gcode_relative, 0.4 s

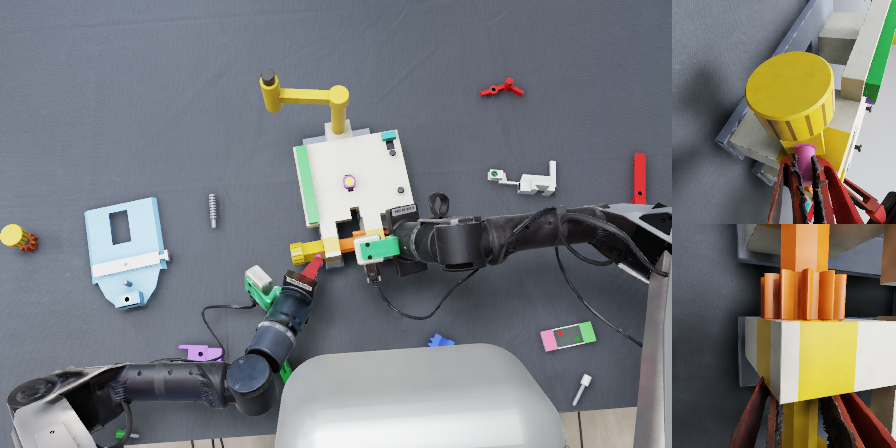R 394 -66 71, 30 33 -90, 94 8 34, 18. L 359 58 78, 77 -44 -46, 42 -20 89, 10. Camera 169 47 1035, 26 -3 -97, -10 -99 0

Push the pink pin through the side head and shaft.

T1 G91 G1 X0.0 Y0.0 Z0.0 A0.0 B0.0 C0.0 S14.8
T2 G91 G1 X1.0 Y0.5 Z-0.5 A-0.2 B-0.1 C0.1 S55.2
